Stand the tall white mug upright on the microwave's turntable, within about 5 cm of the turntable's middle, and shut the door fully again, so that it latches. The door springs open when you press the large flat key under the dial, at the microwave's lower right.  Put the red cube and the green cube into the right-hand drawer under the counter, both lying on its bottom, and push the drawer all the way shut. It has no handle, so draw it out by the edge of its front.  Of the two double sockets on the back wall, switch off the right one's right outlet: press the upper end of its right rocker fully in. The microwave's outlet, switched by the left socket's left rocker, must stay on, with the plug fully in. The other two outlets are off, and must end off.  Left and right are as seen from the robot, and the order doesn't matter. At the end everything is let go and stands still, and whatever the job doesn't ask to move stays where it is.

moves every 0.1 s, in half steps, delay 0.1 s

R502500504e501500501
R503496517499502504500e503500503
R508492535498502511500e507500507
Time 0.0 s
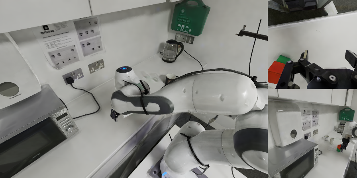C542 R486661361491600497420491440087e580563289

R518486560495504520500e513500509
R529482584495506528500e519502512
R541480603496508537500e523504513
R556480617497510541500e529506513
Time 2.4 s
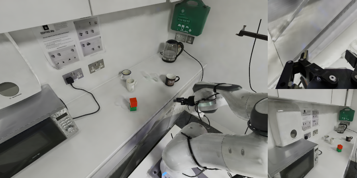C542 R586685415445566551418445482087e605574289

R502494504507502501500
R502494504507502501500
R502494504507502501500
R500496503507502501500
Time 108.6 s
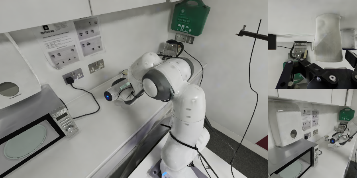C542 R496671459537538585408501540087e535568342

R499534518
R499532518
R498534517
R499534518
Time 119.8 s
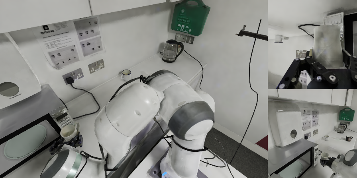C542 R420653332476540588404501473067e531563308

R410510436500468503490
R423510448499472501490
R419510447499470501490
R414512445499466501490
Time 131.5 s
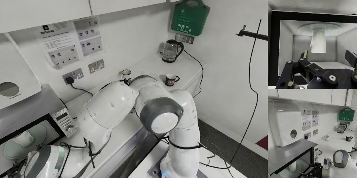C542 R377654308429541557438501421087e517570315

R507482495500504506500
R507484495502504504500
R506488497
R504494498
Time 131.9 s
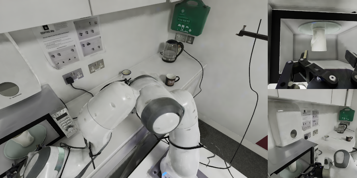C542 R377653308429540557437500422087e517570315

hold
hold
hold
hold
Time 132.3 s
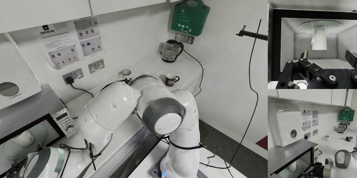C542 R378652308429539558437500423087e518570314

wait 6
R505480488495498493460
R512458475490496488460
R522422455485490478460
R529388439479484473460
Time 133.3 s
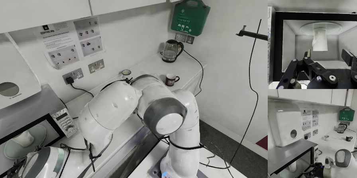C542 R379652307431542558435500424074e518569314

R535372424479482470460
R539368414479480470460
R536392408482482472460
R530418408485482475464
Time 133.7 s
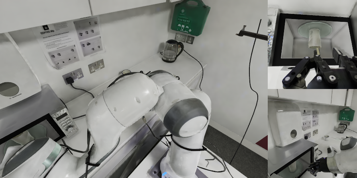C542 R385635295437561548439499421031e530564310

R524438416488484478473
R518456421489488479483
R515462419492490479493
R514464415492490479500
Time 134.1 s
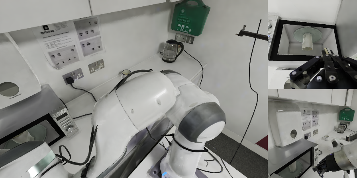C542 R391626282441571539443498418000e535562306

R513464409491490481500
R509466405489490479500
R508468406488490478500
R499472404486490476500
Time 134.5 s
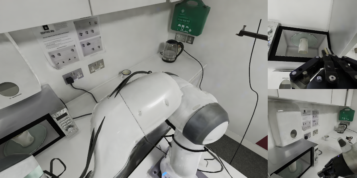C542 R396621269446577535445500416000e534562305

R490476401485490478500
R485480402484492477500
R471492402484492477500
R458500401483494474500
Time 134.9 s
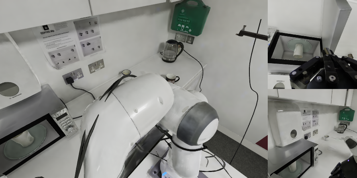C542 R398617255452583530447500415000e527565304

R447508404485494475500
R446538426488496481500
R448560450491496486500
R455572472495498490500
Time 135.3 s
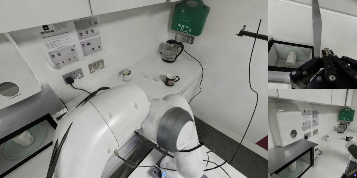C542 R397617241460588524449500414000e516572301

R464564486497500494500
R470550494
R473536497
R474528498
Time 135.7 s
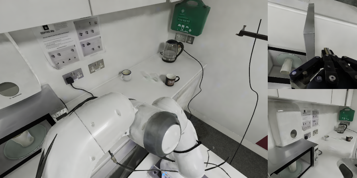C542 R395628237466592521450501413000e509577300

R475524501500502506500
R476524502500502506500
R476524502502502507500
R476526502502500507500
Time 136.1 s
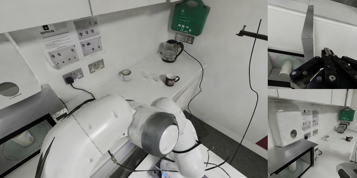C542 R395631236466592521450501414000e508578300

R476526502502500507500
R476520505499500507500
R475514507499502507500
R476508508499502507500
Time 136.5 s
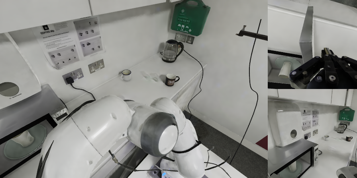C542 R395634235466592521450501413000e508578300

R475506509500502506500
R475506509500500506500
R475506509500500506500
R479506508
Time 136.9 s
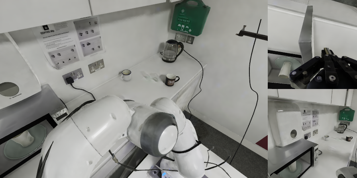C542 R394634236465591521450501414000e508578300

R486506503
R493502502
hold
hold
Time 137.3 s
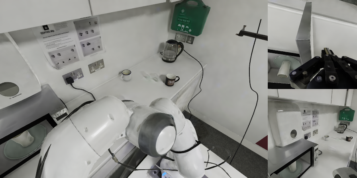C542 R392635237464591521450500414000e507578300

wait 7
R513498512
R525500526
R535502538
R547504546
R554506553503500500500
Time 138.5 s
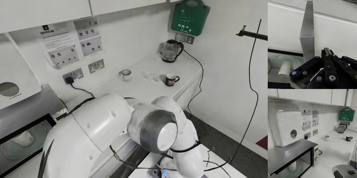C542 R392634238463591521450499414000e508577302

R560506556
R565508571506500505500
R570508584507500507500
R564508578509500505500
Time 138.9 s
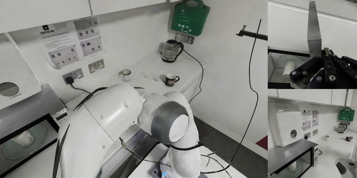C542 R397635246462590520449497414000e517571306

R563508588512500508500
R562506592513498509500
R559504593513498509500
R556502601513498509500
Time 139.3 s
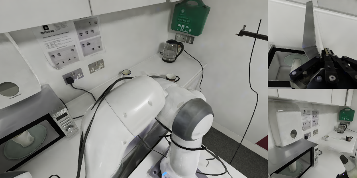C542 R403636256458588522449497414000e530564306

R554498607515498511500
R547496603513498512500
R542494607513500512500
R538494609513498512500
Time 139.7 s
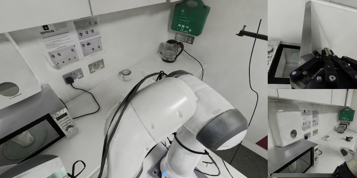C542 R407637270454585525449498414000e544560301

R532492601510498512500
R527492601510498512500
R522492600510498512500
R518492593510498512500
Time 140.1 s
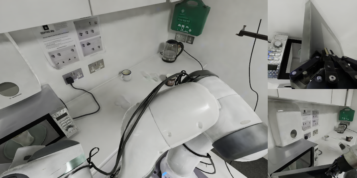C542 R410637284449581529448499414000e553559297

R512492593510496512500
R505492595510496512500
R501492591512496511500
R494494592512496511500
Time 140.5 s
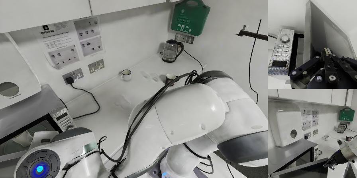C542 R410637298445577532448498415000e557559295

R488494592512494511500
R485494584510494510500
R478494586509496505500
R471494582507496504500
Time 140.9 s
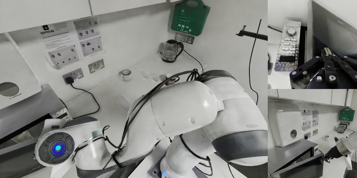C542 R408637312441573535448498415000e557559296

R471496561504494501500
R464498554503494500500
R461498545503494500500
R459496541503494500500
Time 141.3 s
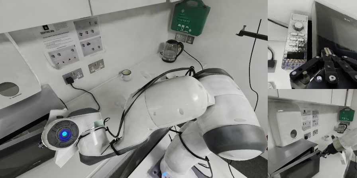C542 R406637323440571537447499415000e554559298

R463496528500494500500
R464496524500494500500
R465494520500494500500
R467494518501494499500
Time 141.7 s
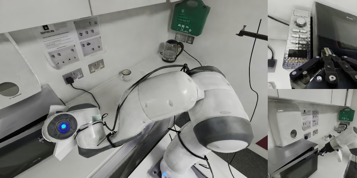C542 R403637328440571537447499415000e551559301

R471494514501494499500
R474494514501494499500
R475494512501494499500
R475494515503494500500
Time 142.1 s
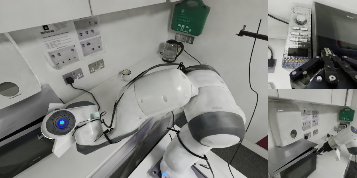C542 R401637330440571536447499415000e549559304

R474496517503494500500
R476496514503494500500
R478494512
R479494511
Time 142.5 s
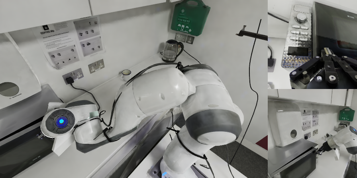C542 R400637331440571536448499415000e548559305

R479494511
R479494511
R479494511
R482494511
R483494509
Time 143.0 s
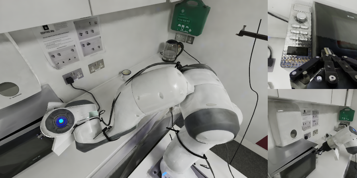C542 R399637332439571536448500414000e547559305

R488492508
R490492507
R492492506
R493492505
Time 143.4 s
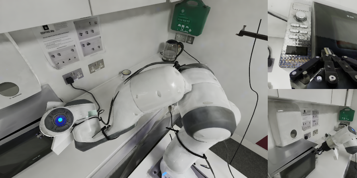C542 R398637332439571536449499414000e546559306

R493492505
R493492505
R493492505
R493492505
R493492505
R493492505
R493492505
R493492505
R489492509
R484492515
R481492518
R478492521
R478492521
R480492519
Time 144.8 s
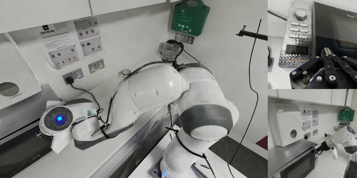C542 R397637333439571536449500414000e545559307

R481492515
R483492512
R486492509
R489492506
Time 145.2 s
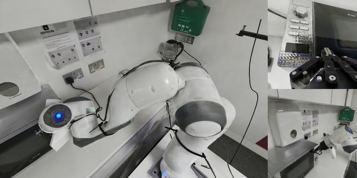C542 R395637336439571536449499414000e544559309

R500500500500500500500
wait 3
R519494482
R538486465
R567464448495506493500
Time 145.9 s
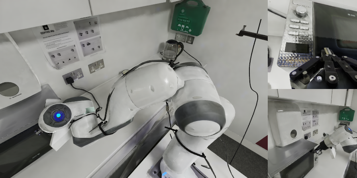C542 R395637336439571535449499414000e544559309

R599444434492510485500
R629422428491516475540
R617434444495514479540
R624428446492516476540
